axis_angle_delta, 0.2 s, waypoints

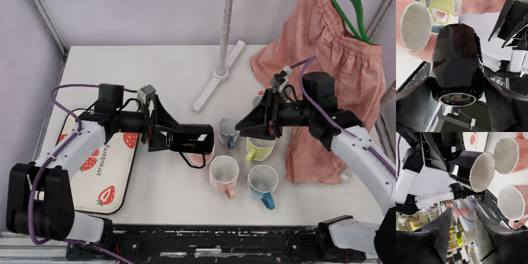R 241 -71 251, 22 91 -34, 4 -36 -93, 34. L 247 99 196, 10 -94 -32, 8 -31 95, 75. Camera -170 17 948, 50 3 -87, 1 -100 -3

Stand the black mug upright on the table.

right position: -0.2 0.2 2.3; rotation: 0.99 0.10 0.07 13.7; gripper: 3.4
left position: -0.9 -1.5 4.2; rotation: -0.91 -0.25 -0.33 14.9; gripper: 3.4
